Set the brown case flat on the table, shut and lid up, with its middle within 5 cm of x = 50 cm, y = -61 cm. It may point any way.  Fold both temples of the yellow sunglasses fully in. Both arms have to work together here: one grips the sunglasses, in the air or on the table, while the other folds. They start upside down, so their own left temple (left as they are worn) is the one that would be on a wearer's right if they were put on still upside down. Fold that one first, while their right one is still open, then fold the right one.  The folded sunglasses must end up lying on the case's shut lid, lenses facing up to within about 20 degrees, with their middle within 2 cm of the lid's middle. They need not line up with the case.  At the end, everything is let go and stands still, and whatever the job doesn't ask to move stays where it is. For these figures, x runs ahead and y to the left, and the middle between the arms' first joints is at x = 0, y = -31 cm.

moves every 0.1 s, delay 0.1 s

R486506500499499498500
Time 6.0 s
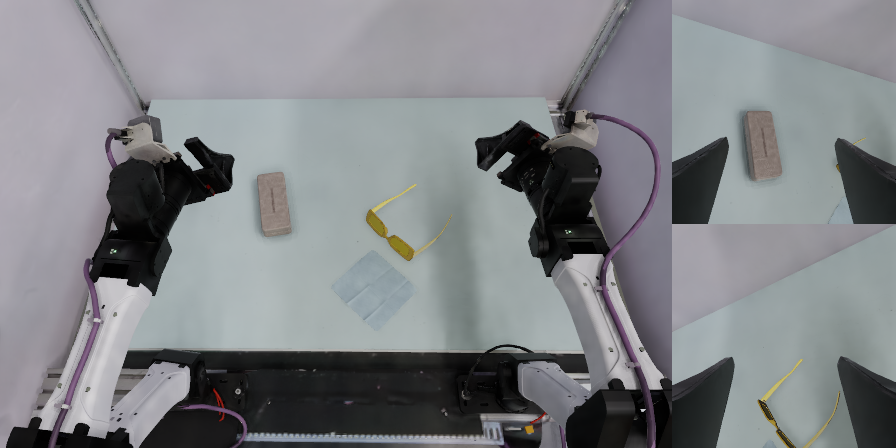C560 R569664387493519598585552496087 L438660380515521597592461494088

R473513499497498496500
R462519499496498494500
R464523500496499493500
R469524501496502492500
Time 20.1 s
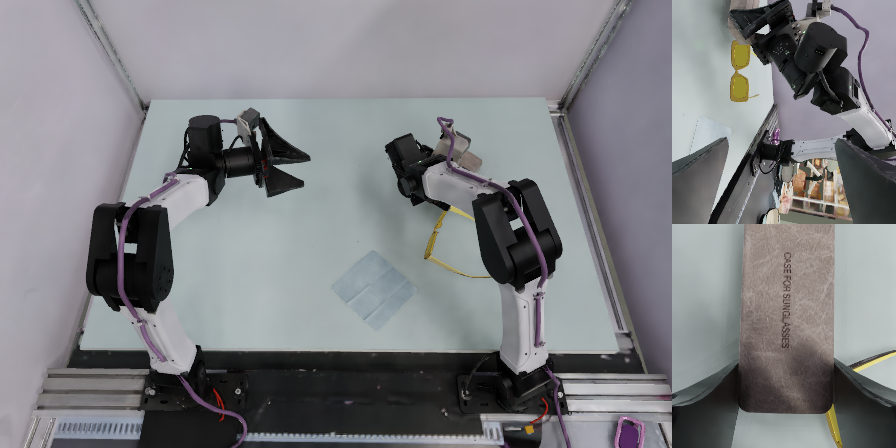C560 R557725408555562556573496431067 L480687395595516526518402496088

R537485510506510498490 L517489501500512490500
R528493508505508498490 L516489500499513490500
R517500506505505498490 L515486500500512490500
R514506505504504498490 L516487502500513490500
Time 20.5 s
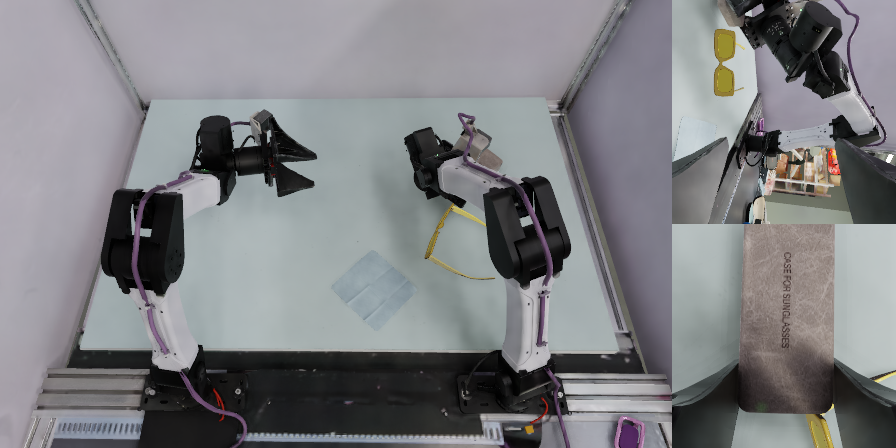C560 R566725410559561552567499426067 L484688396598509518509400501088

R514510504503504497490 L515490501500512491500
R515508504503504497490 L512489499500510493500
R513505504503504497490 L508486497503507495500
R511502504503503497490 L505484497504505496500
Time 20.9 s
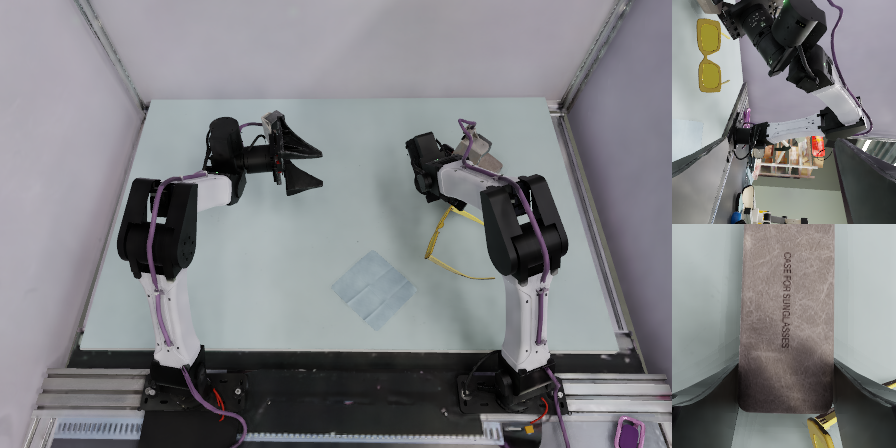C560 R567729410560561551566498425067 L487690397599503511502400506088

R509502504504503497490 L504485498505504497500
R509504503503503497490 L503488498504504498500
R510505502502503497490 L503491498503504499500
R509505501501502497490 L503494499502503500500
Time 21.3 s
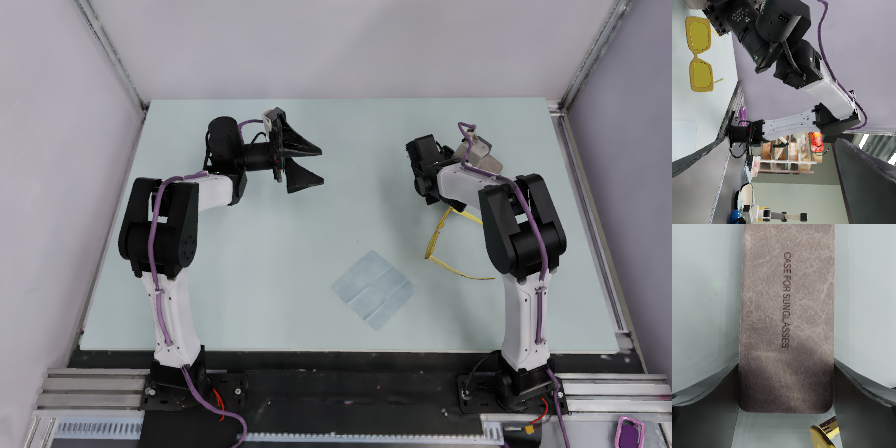C560 R568731411561560552565500424067 L487686397600501509500400503088

R508504500 L503497499
R508505500
R508505499 L500502500
R508505499 L499503501
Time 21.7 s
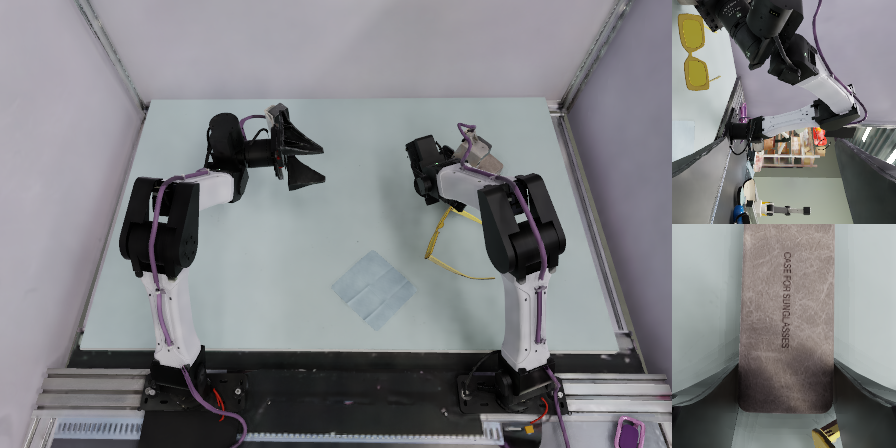C560 R568731411561559552565500424067 L488685396600500507500400501088

R508504499 L499503501
R508505499 L499502501
R508504499
R507504498
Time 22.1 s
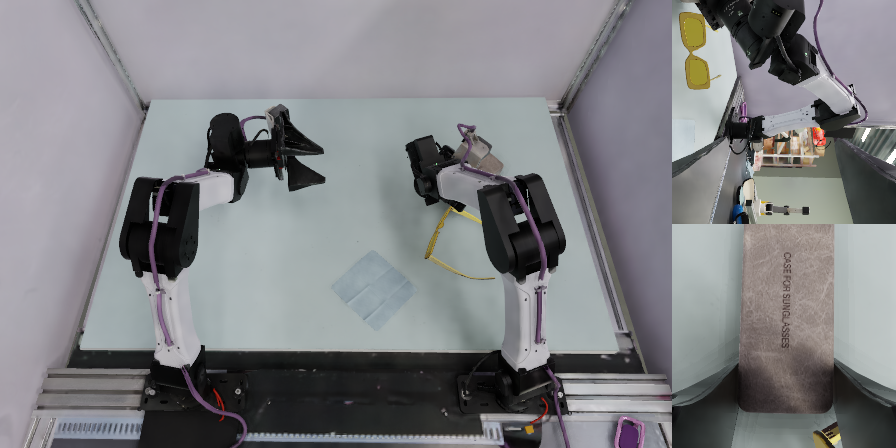C560 R568731412562558553565501424067 L488686396600501507501400502088

R506505498
R506505497
R505504497
R505504497
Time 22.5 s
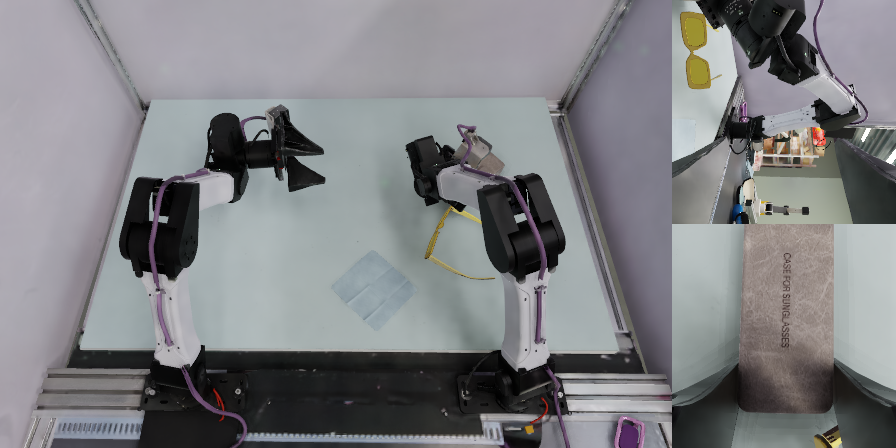C560 R568731412562557553564501423067 L488686396600501507501400502088

R505504496
R504504496
R504504496
R503504496
R504504496
R503504496
R503504496
R503504496
R503504496
R503504496
R503504496
R503504496498500500520
R503504496498500500520
R503504496498500500519
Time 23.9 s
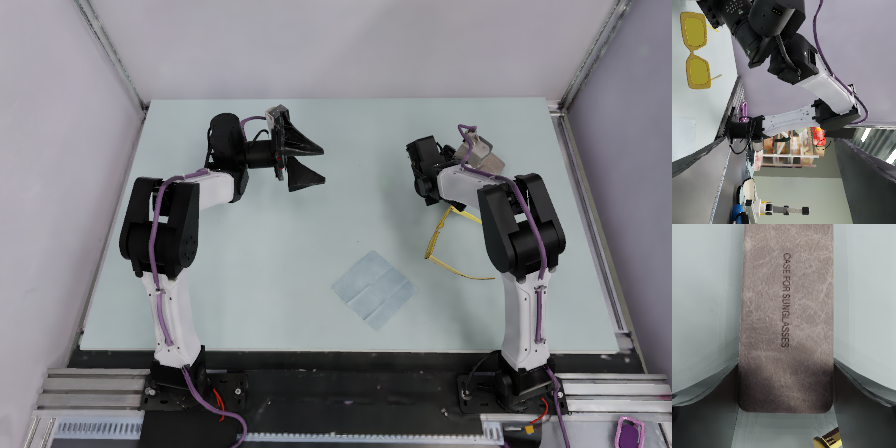C560 R571732411564557552563500422084 L488686396600501507501400502088

R495500499
R488500499498497501500
R488500498498497501500
R489500498499497501500
R486489501 L513500508
R481480503 L525500516
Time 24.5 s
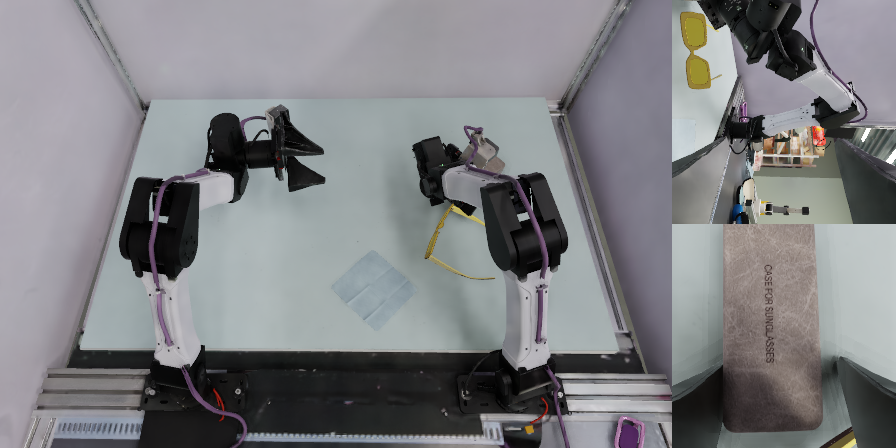C560 R573732411565557551562500421086 L488686397600501507501400502088

R481476504 L529500519
R483463504 L533504517
R487450506505501502500 L532506516496500500500
R489438507507502503500 L532506520495499500500
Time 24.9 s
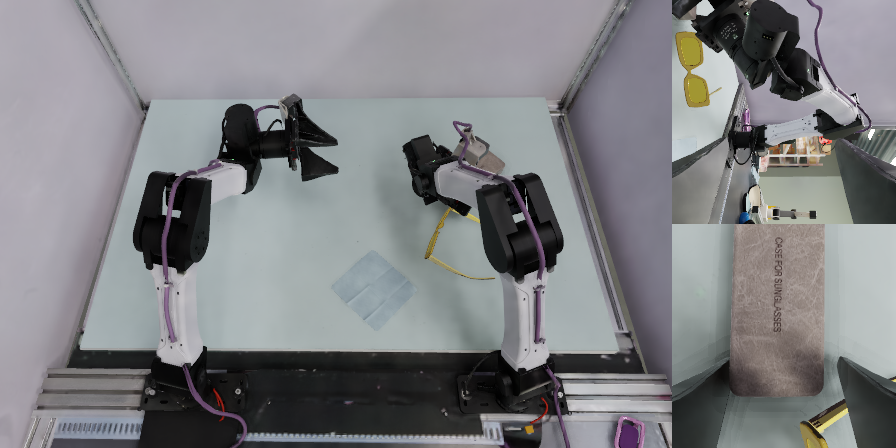C560 R568729408564560548565490425086 L497685402600500506500400497088

R491442509510503504500 L523506515495499500500
R489439501509500508495 L514506508495499501500
R487436492508498512495 L506505502495499501500
R487438494509497513500 L503503501496500501500
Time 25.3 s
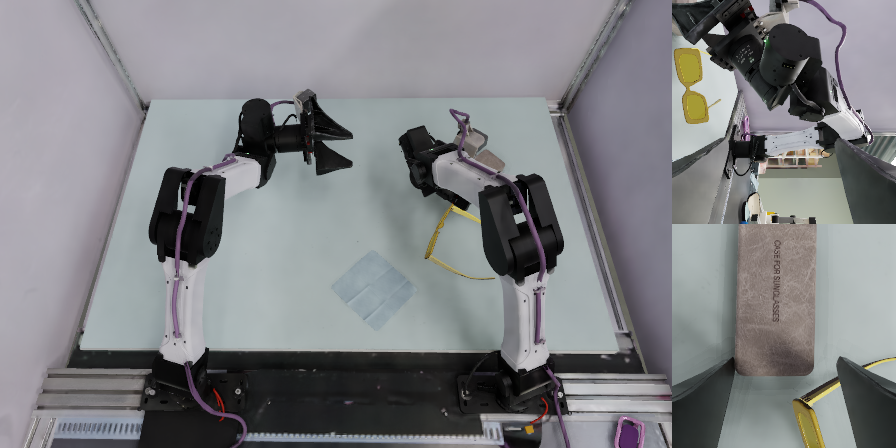C560 R566722405562564545566487426082 L503686406600500506500400499088

R485447488507494517491 L502502501497500501500
R484462482503492520491 L502502500
R484476474498489522486 L502503500
R483481470496487523492 L502503499
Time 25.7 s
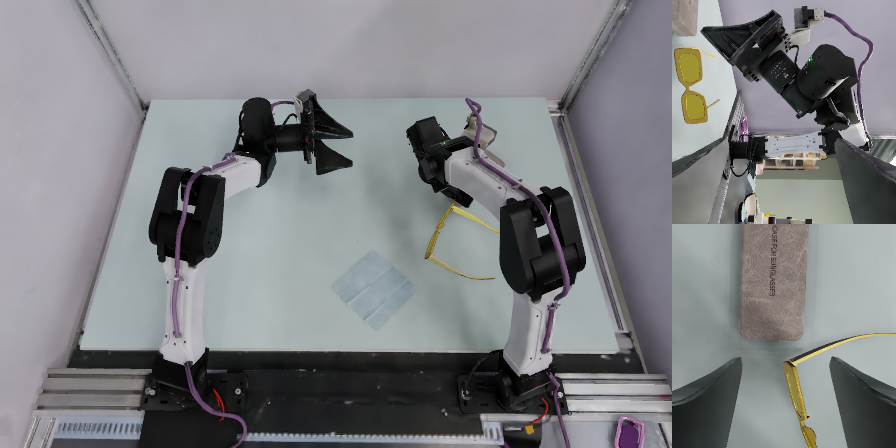C560 R562715398549574546573495431071 L503686406600500506500400501088

R487481483500490518495 L502502499
R489479487501491518492 L502501499
R490479490502492517492
R490480488502492517494
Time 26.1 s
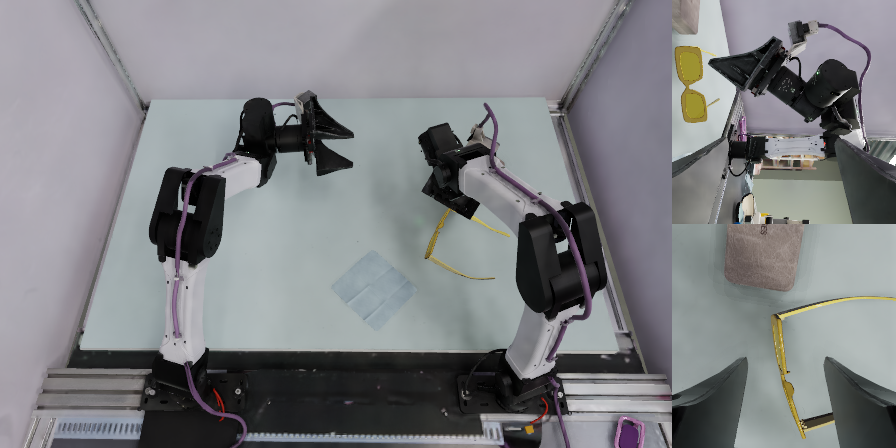C560 R559716390534584543579499439061 L503686406600501506501400502088

R493478494504495513500
R492477498505496512491
R493478501506496511491
R495479500506497511494
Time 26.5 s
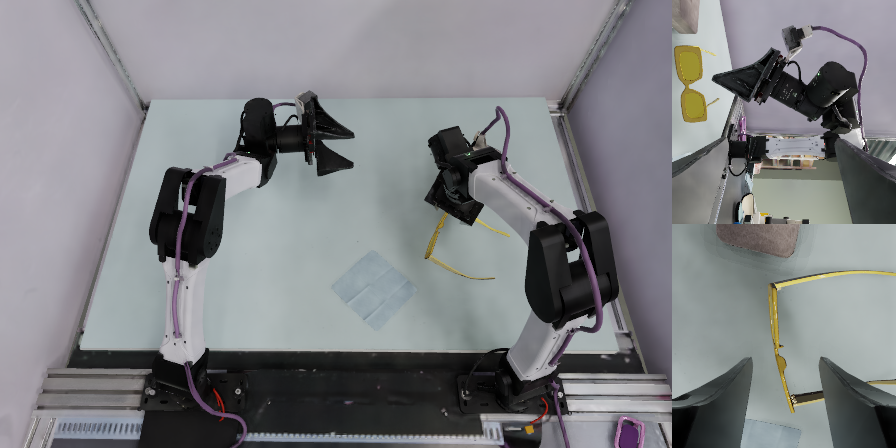C560 R556716384522590539583504444050 L503686406600501506501400502088

R497478500506497510500
R496477502507498510500
R495477502507498509500
R496478502507498509500
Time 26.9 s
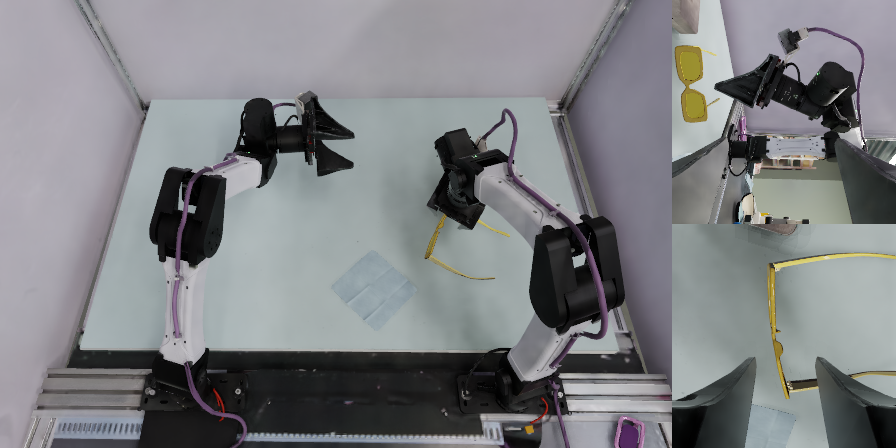C560 R556716381515592536584507447050 L503686406600501506501400502088

R497478504507499508500
R499478507509500506500
R499478510509501505500
R500478511510501504500
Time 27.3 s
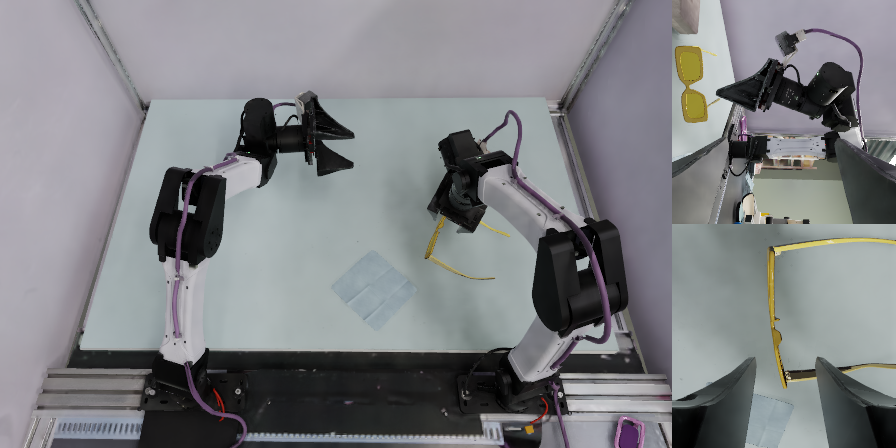C560 R555716379511593534585509448050 L503686406600501506501400502088

R500478513510501504500
R500478513511502504500
R500479513510502503500
R499485512508501503500
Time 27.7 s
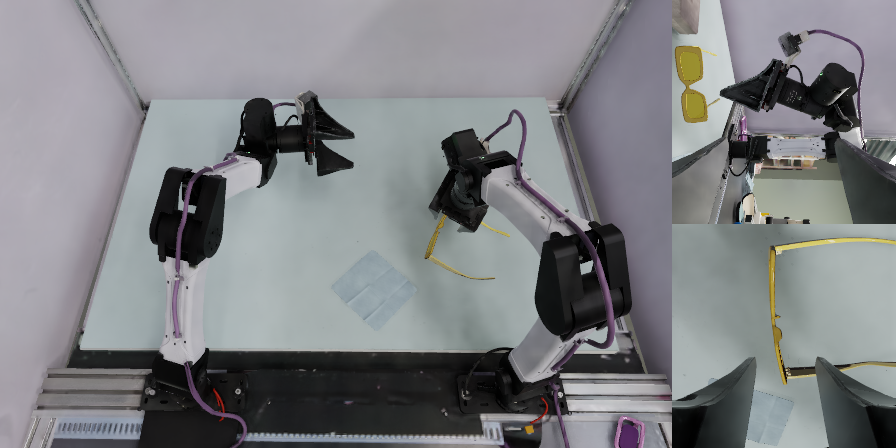C560 R555712380509592538585513448050 L503686406600501506501400502088

R498493509505501502500
R498498507
R498500505
R499500503
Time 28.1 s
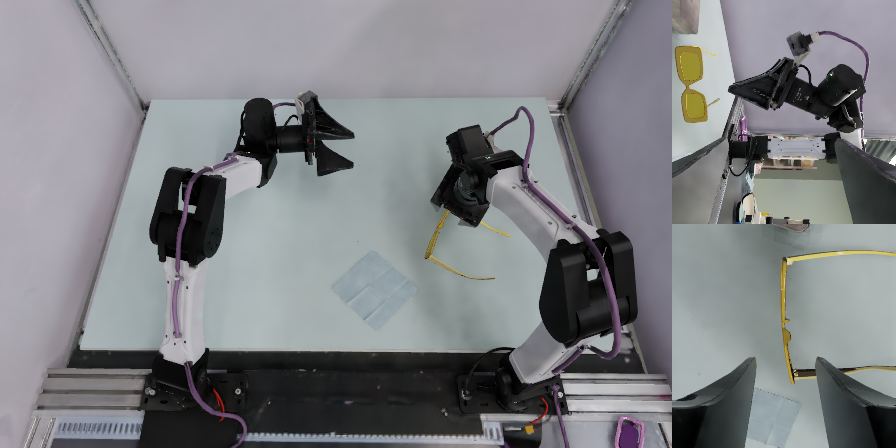C560 R555711381508591542584516449050 L503686406600501506501400502088

hold
hold
hold
R500513507
R501522512
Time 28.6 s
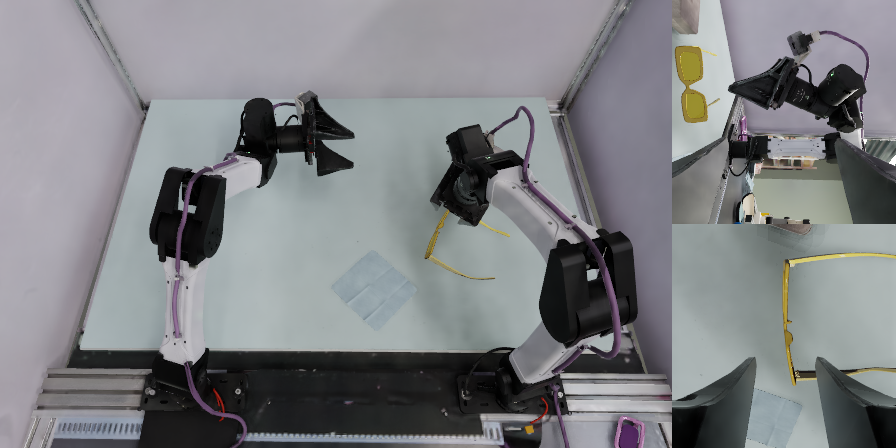C560 R555710382508590542584517449050 L503686406600501506501400502088

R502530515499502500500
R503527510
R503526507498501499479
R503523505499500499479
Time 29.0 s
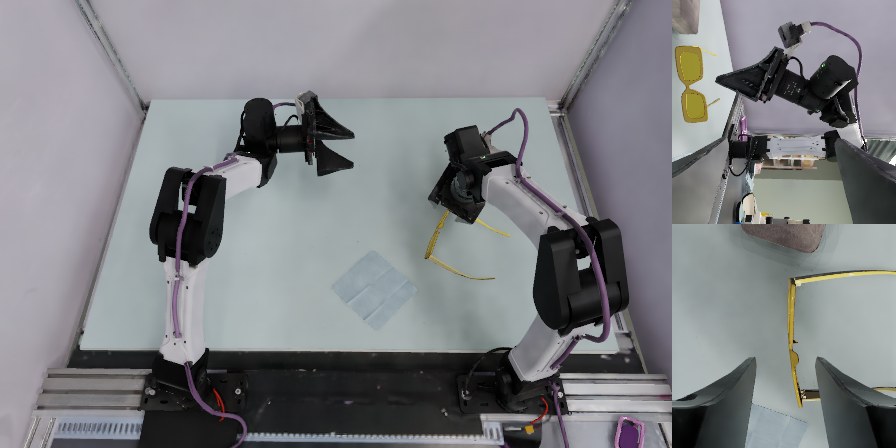C560 R555716387508590543584518448043 L503686406600501506501400502088

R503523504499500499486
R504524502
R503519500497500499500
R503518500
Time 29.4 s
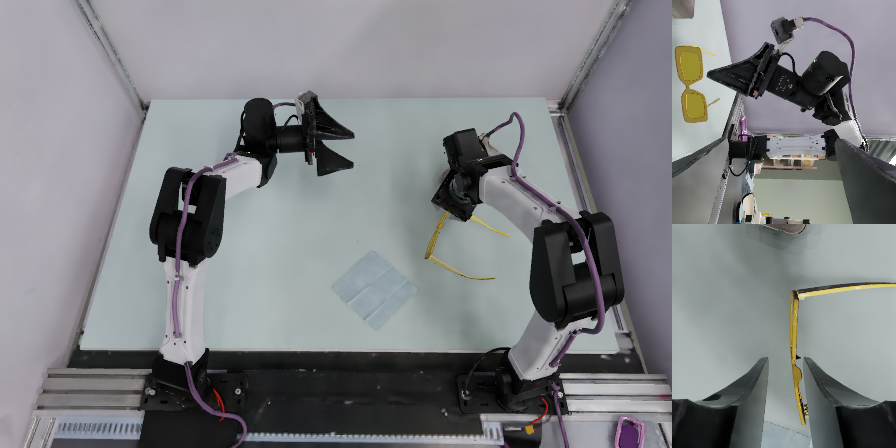C560 R555720389508589544583518447029 L503686406600501506501400502088

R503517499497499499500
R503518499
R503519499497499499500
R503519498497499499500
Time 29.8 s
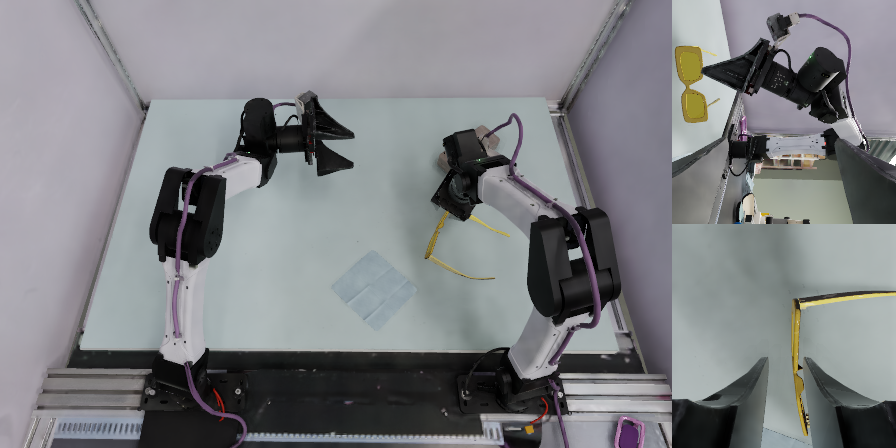C560 R556721391508589544583519447029 L503686406600501506501400502088

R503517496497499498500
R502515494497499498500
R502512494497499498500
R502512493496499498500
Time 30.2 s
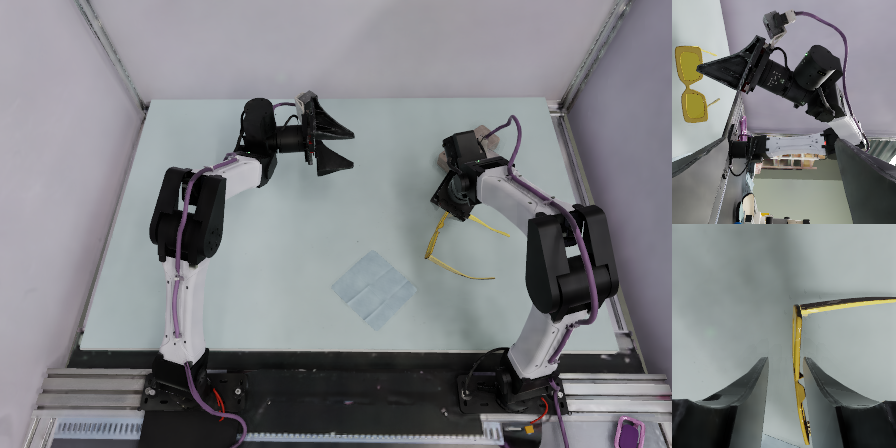C560 R556723391508589545583519447029 L503686406600501506501400502088

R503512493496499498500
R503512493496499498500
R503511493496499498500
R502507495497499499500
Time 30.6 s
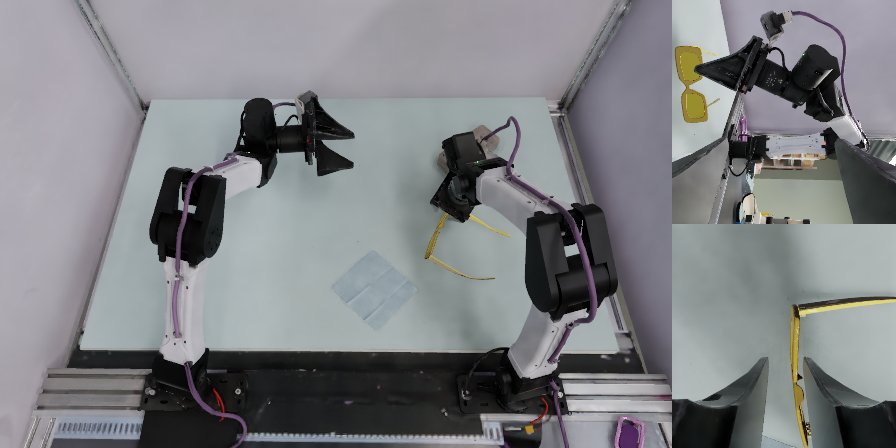C560 R556725390508590543583518447029 L503686406600501506501400502088

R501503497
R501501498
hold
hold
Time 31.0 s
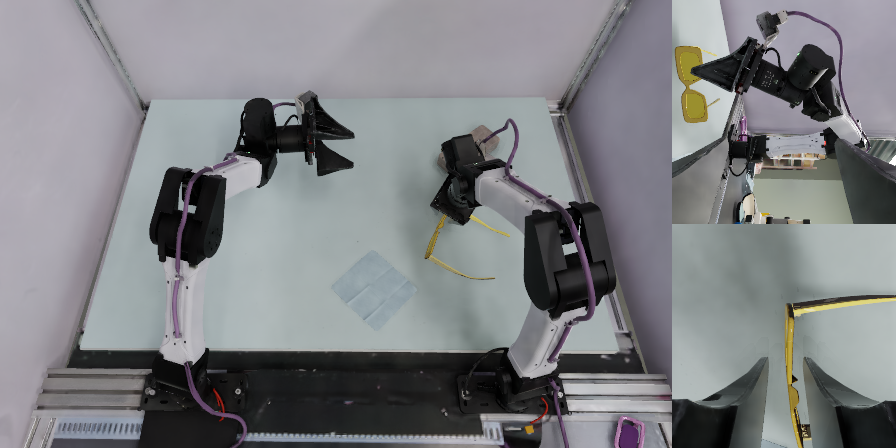C560 R556726390508590542583517447029 L503686406600501506501400502088

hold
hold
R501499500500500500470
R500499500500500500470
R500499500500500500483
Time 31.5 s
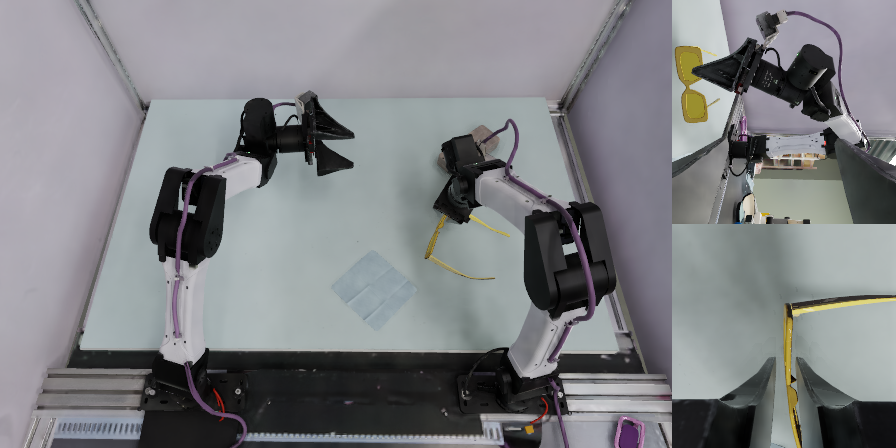C560 R556726390508590542583517447010 L503686406600501506501400502088

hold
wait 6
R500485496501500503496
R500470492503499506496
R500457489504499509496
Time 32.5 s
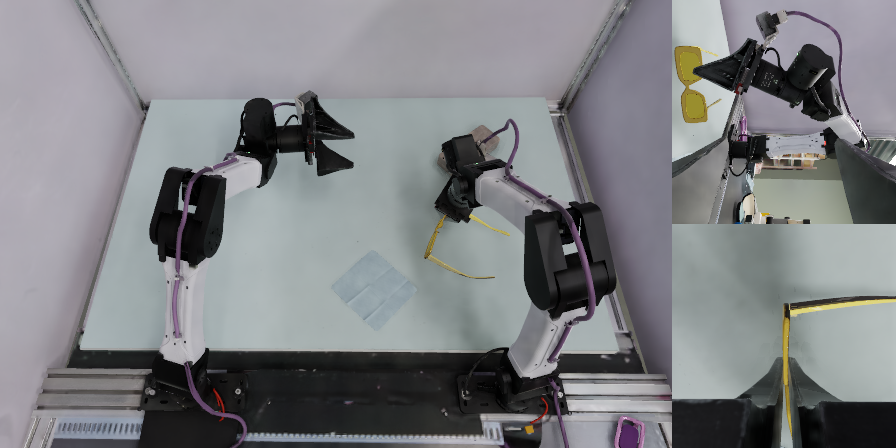C560 R557725389508591541583517447004 L503686406600501506501400502088

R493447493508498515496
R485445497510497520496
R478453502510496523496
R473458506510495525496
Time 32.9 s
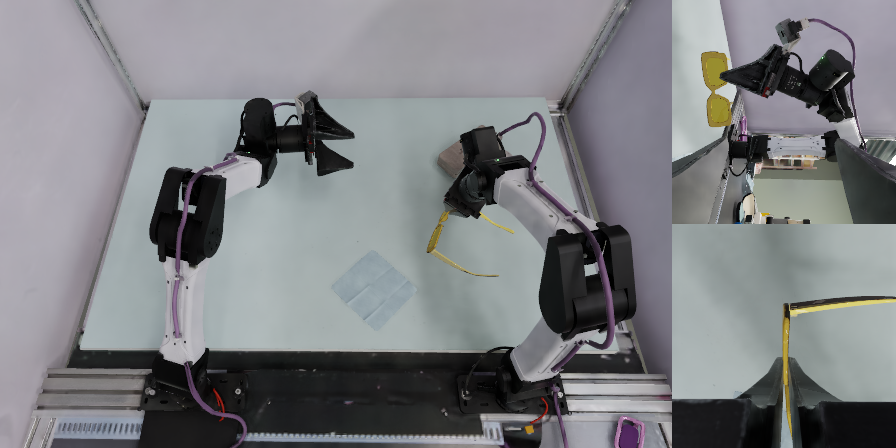C560 R556712387494588547580532450004 L503686406600501506501400502088

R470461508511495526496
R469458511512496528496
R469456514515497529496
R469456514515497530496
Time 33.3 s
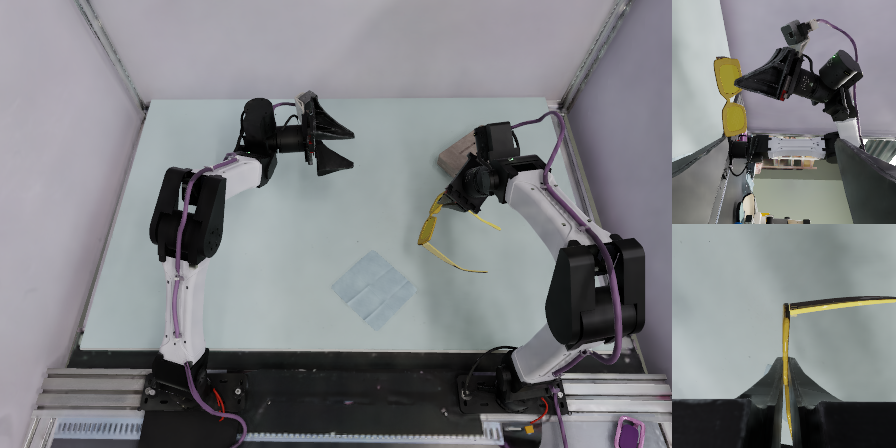C560 R550705388475582551573551454004 L503686406600501506501400502088

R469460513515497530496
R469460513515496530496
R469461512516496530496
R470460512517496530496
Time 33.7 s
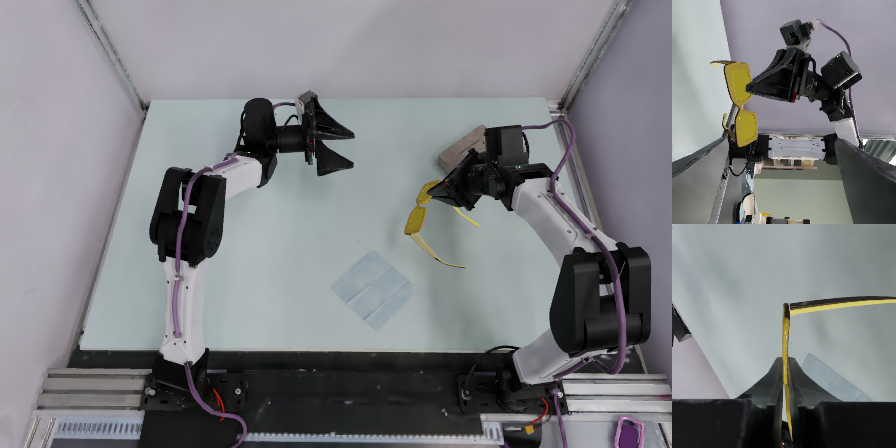C560 R543700389456570557559570459004 L503686406600501506501400502088

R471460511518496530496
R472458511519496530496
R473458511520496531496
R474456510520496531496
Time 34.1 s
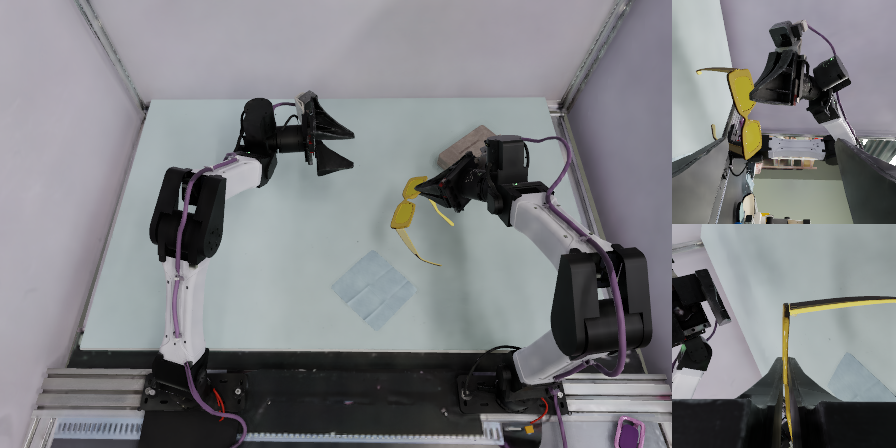C560 R537698391441552561540585466004 L503686406600501506501400502088

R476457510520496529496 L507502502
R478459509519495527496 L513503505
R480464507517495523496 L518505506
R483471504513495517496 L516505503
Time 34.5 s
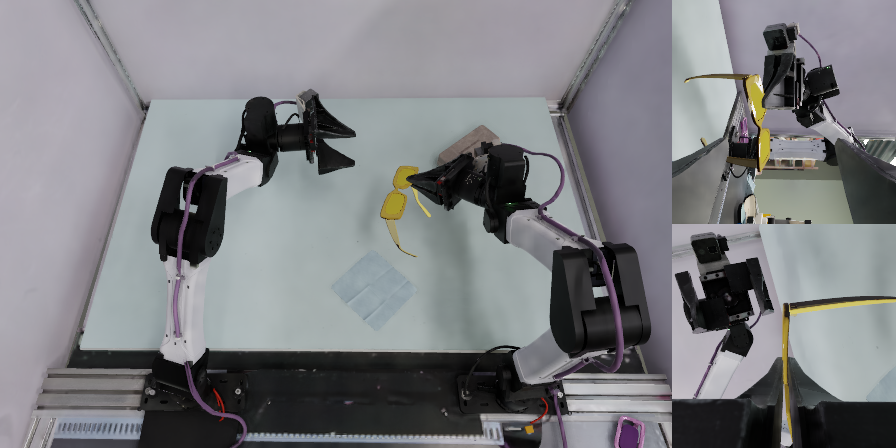C560 R532693393432530566519595476004 L505686408600500506500400500088

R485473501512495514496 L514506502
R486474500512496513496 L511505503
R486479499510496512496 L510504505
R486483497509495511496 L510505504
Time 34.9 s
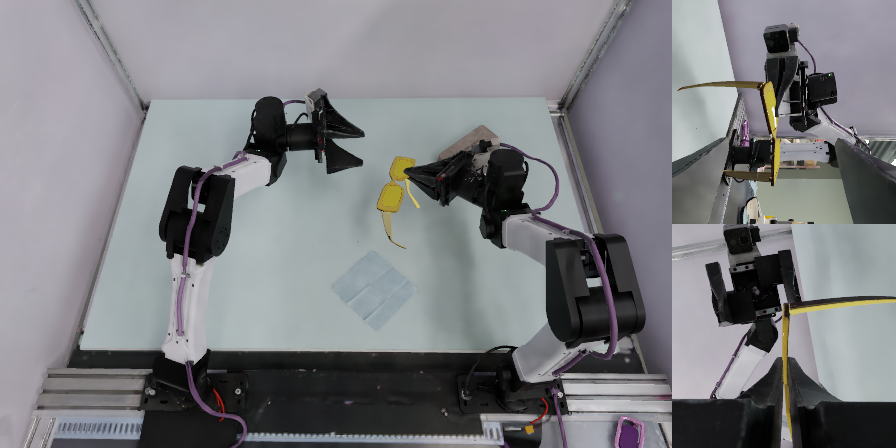C560 R531690395429519568509598482004 L509687408600500506500400499088

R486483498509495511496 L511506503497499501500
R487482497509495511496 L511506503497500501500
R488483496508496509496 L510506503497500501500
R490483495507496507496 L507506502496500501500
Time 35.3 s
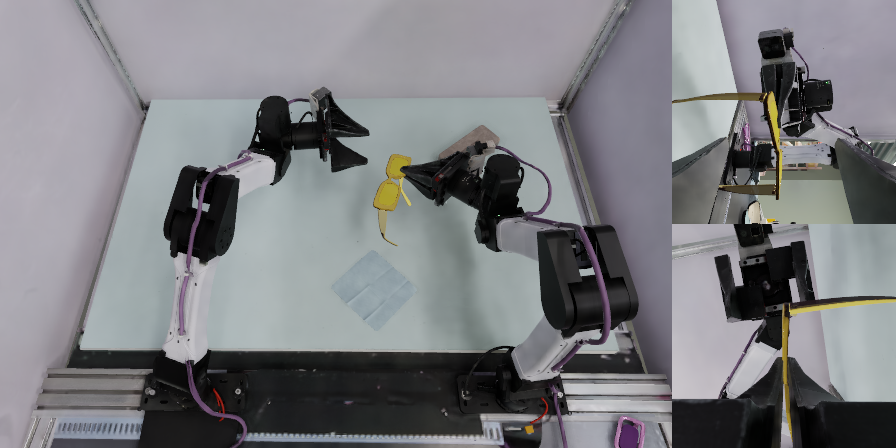C560 R529689395427512568502599485004 L512687409600500506500400498088

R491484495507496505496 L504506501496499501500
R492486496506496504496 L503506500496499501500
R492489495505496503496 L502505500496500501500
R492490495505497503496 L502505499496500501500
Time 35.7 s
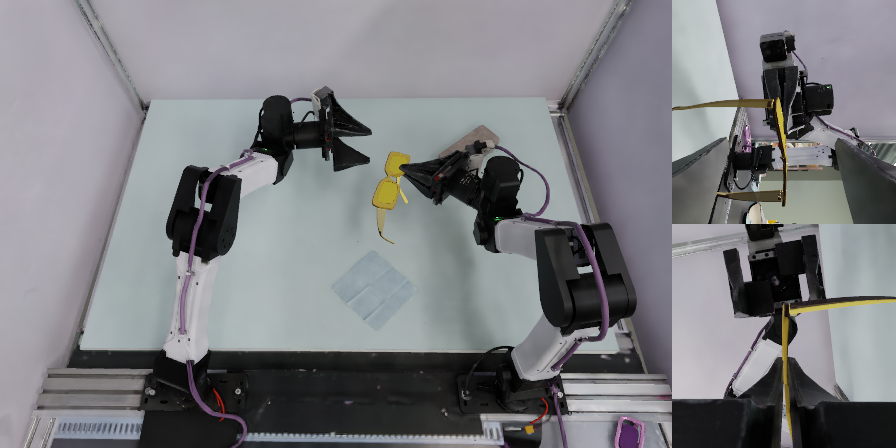C560 R528687395427508568500599487004 L512687410600500506500400498088

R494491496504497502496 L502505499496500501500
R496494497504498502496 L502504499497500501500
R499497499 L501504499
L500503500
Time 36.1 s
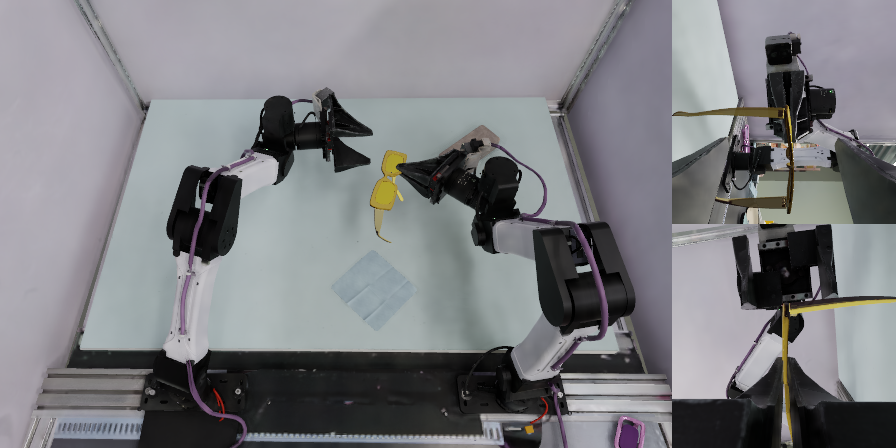C560 R527685394425505566498600491004 L513688409600500506500400500088

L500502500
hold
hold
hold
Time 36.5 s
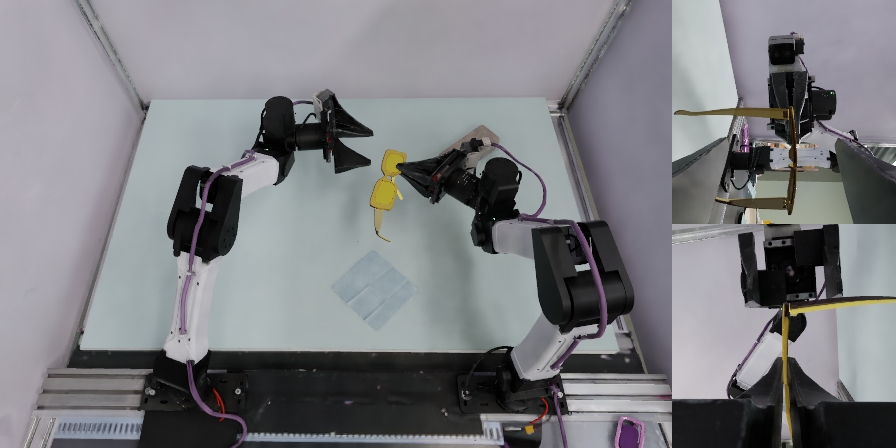C560 R527685394425503566497600492004 L513688409600501506501400501088

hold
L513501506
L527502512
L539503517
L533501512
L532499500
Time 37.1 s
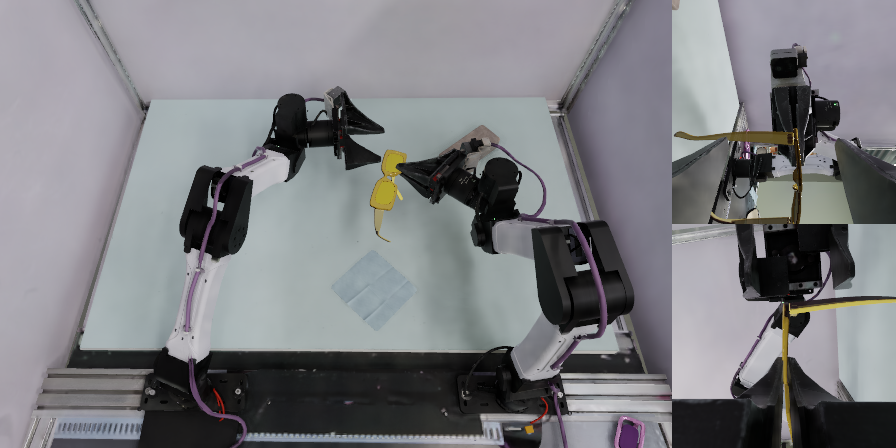C560 R527685394425503566497600492004 L522691413600501505501400501088

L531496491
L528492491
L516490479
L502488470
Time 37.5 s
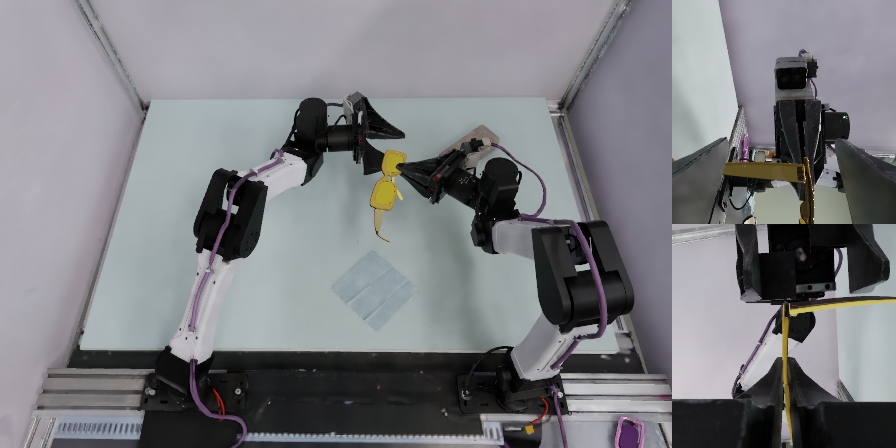C560 R527685394425503566497600492004 L532692409600502505502400503088

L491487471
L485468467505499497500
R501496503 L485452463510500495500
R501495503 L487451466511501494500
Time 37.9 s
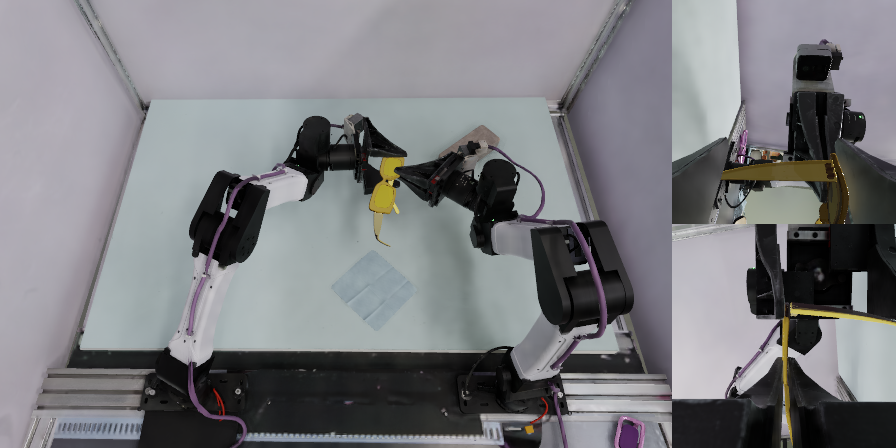C560 R526687393423505564498599490004 L528698400599507507507401512088

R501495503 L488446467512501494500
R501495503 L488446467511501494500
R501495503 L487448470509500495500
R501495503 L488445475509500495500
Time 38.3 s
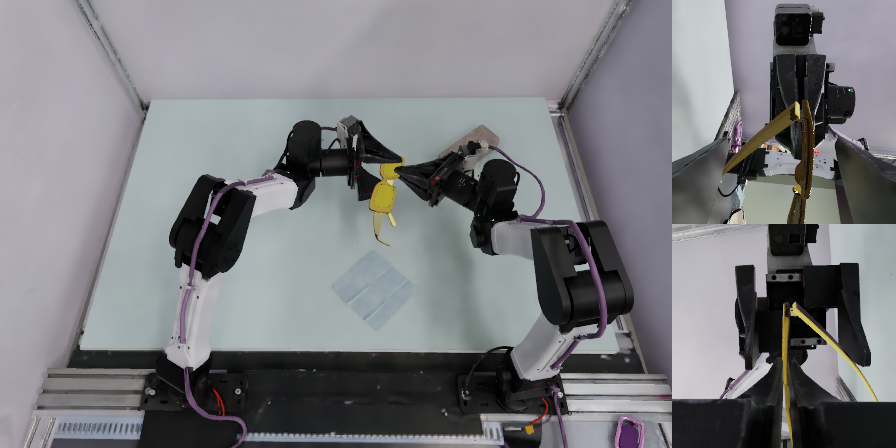C560 R526687393424505565498599490004 L525689391600506507505401509088

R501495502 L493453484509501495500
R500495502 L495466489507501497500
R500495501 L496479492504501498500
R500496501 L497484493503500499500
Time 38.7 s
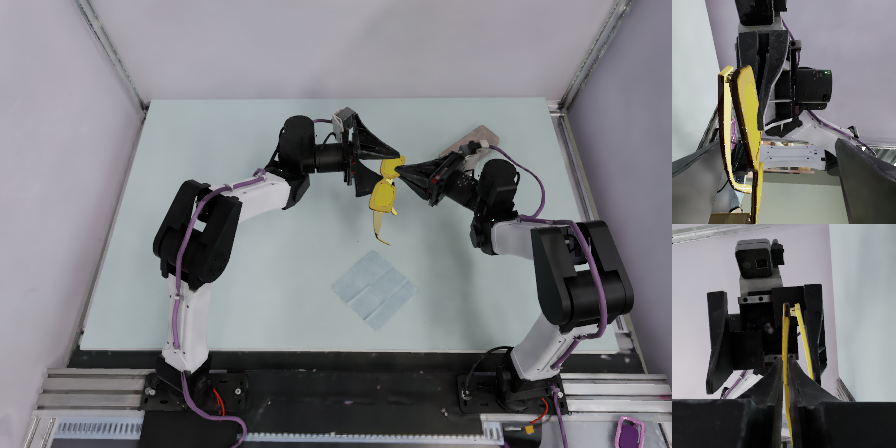C560 R526686394424505565498599490004 L524681389600503507502400505088

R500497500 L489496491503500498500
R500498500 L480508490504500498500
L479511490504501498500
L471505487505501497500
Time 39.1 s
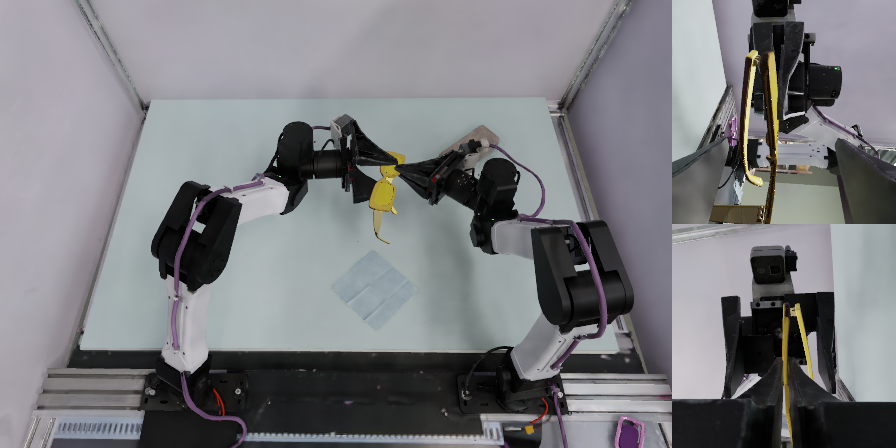C560 R526686394424504565498600491004 L522687386600505507504400508088

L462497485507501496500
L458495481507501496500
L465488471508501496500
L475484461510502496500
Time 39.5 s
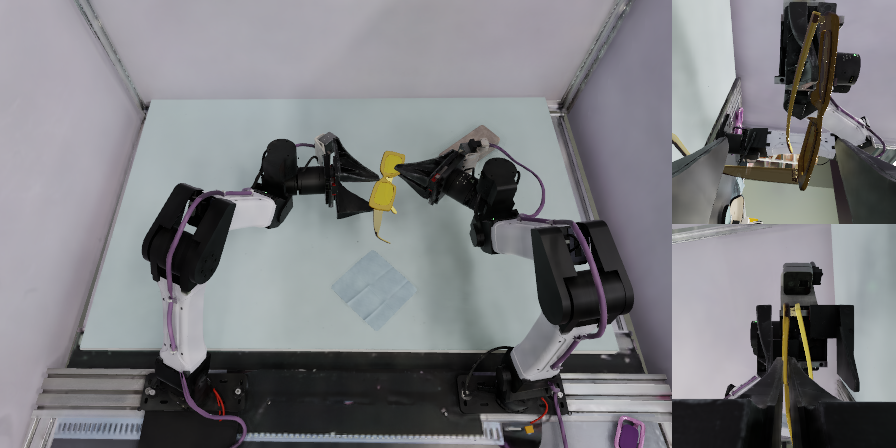C560 R526686394424504565498600491004 L513692383600505508504401510088

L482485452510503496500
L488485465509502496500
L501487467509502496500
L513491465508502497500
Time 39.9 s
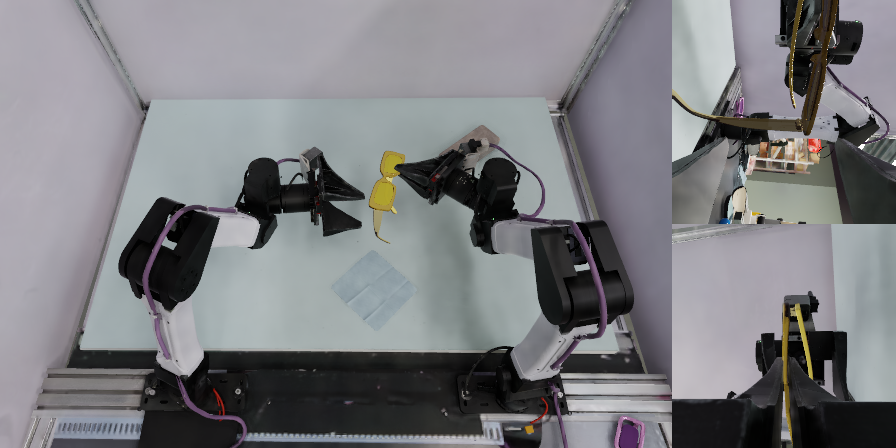C560 R526686394424504565498600491004 L507691371600504508503400507088

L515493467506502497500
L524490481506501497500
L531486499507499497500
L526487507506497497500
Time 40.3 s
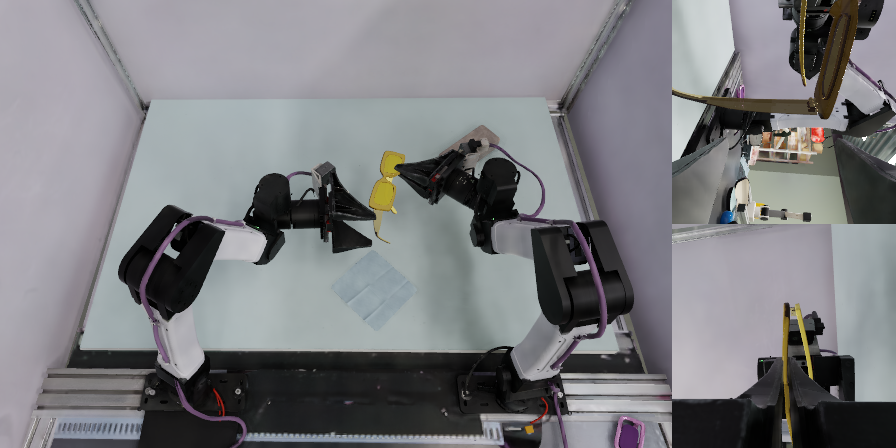C560 R526686394424504565498600491004 L514691362600504504503400506088

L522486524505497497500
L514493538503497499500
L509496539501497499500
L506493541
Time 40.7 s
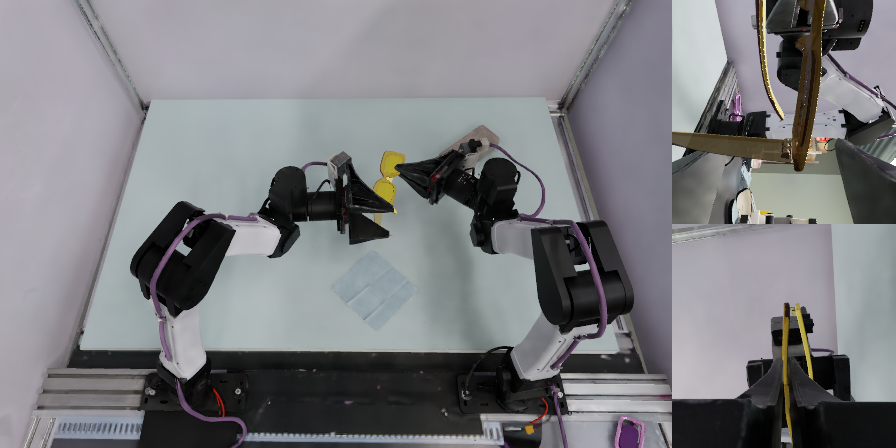C560 R526685394424504565498600491004 L521688368600501504501400501088

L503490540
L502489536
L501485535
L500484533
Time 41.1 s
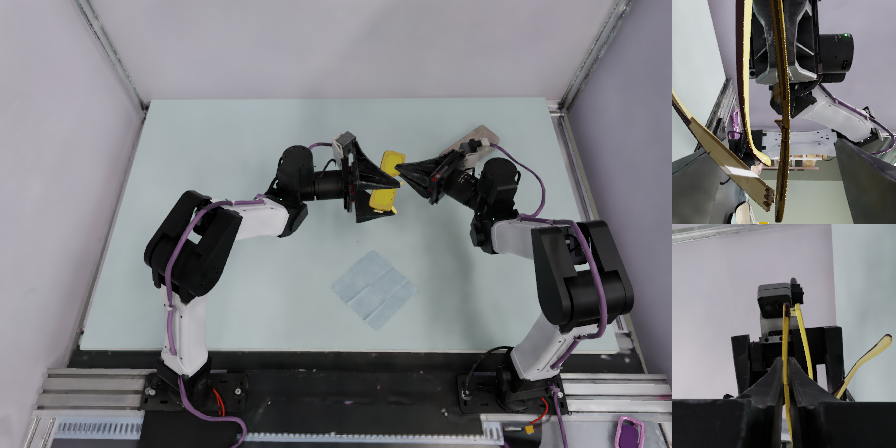C560 R526685394424504565498600491004 L524684377600500507500400501088

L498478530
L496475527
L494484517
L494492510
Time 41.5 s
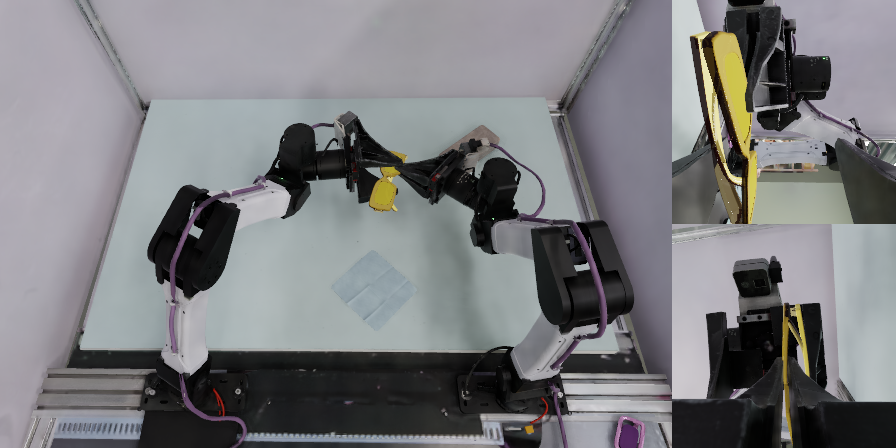C560 R526685394424503565497600492004 L525678385600500507500400501088

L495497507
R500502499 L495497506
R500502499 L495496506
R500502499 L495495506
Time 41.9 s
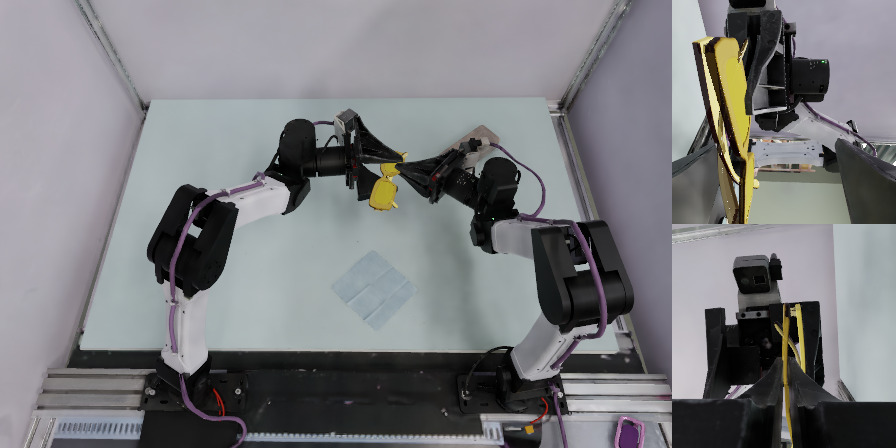C560 R526685394424503565497600492004 L524678385600501507501400503088

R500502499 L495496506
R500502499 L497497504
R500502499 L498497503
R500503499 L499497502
